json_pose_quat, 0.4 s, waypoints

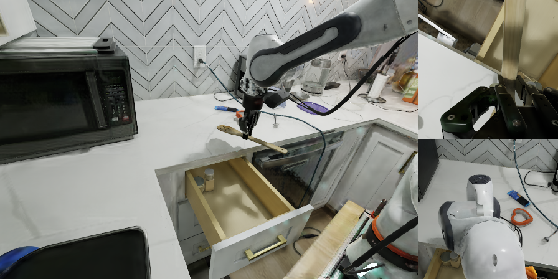R 505 47 76, -6 4 -100, -23 97 5, 23. Camera 87 610 477, 63 -56 -54, -63 -78 6
{"arm": {"position": [0.505, 0.047, 0.076], "rotation": [0.026, 0.116, -0.993, -0.022], "gripper": 0.023}}

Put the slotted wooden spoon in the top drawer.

{"arm": {"position": [0.408, 0.123, 0.074], "rotation": [0.035, -0.145, -0.989, -0.005], "gripper": 0.000}}
